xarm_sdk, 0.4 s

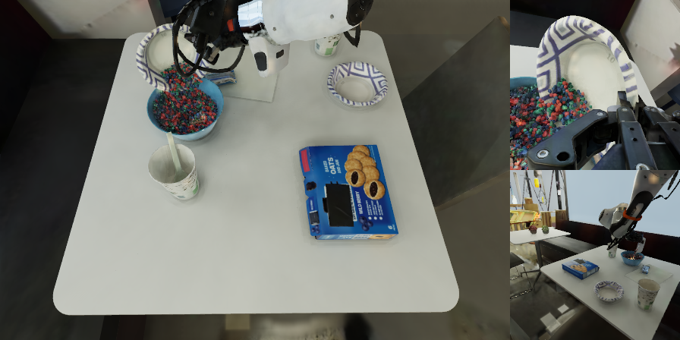R 518 -309 193, -51 -69 -51, -86 36 36, 7. Camera 1027 -247 580, -45 5 -89, 13 99 0
arm.set_servo_cartesian([518.4, -309.3, 192.6, 144.4, -51.4, -83.8])
arm.set_gripper_position(68)

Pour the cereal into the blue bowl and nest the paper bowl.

arm.set_servo_cartesian([523.8, -317.6, 185.7, 122.6, -52.7, -65.9])
arm.set_gripper_position(71)
